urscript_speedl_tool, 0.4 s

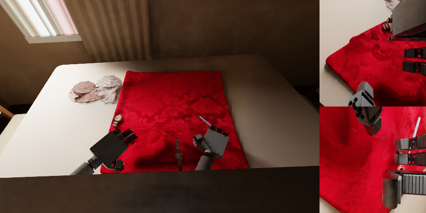R 242 693 311, -2 97 23, -89 9 -44, 42, tips -59 -65 137, -69 -115 136, -45 -132 134, -6 -90 64. L -178 625 235, -7 100 3, 21 -1 98, 84, tips -58 67 139, -76 160 130, -55 188 129, -11 105 32. Base. Camera 718, -1 78 62, 100 2 0

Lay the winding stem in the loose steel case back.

speedl(in_tool([-0.004, 0.008, -0.003, -0.11, 0.03, 0.03]), a=5) # right
rq_move(160) # right
set_thumb([0.000, 0.000, 0.000]) # right
set_index([0.000, 0.000, 0.000]) # right
set_middle([0.000, 0.000, 0.000]) # right
set_ring([0.000, 0.000, 0.000]) # right
speedl(in_tool([0.000, 0.000, 0.000, 0.00, 0.00, 0.00]), a=5) # left
rq_move(84) # left
set_thumb([0.000, 0.000, 0.000]) # left
set_index([0.000, 0.000, 0.000]) # left
set_middle([0.000, 0.000, 0.000]) # left
set_ring([0.000, 0.000, 0.000]) # left
set_base([0.000, 0.000, 0.000])
